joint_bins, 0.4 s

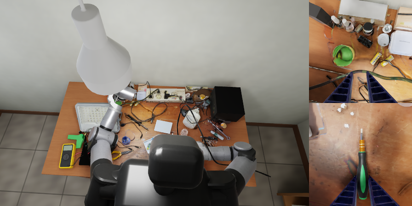R joints -46 -48 79 -128 -33 83 -11, 211 -119 14, 20 5 -98, 25 -97 0, 22. L joints -53 28 -13 -72 20 93 58, 545 268 134, 36 17 -92, 24 -97 -9, 26. Camera -20 29 1246, 44 3 -90, 6 -100 0

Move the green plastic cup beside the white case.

110 119 115 107 98 142 117 0 117 127 128 165 130 109 139 63
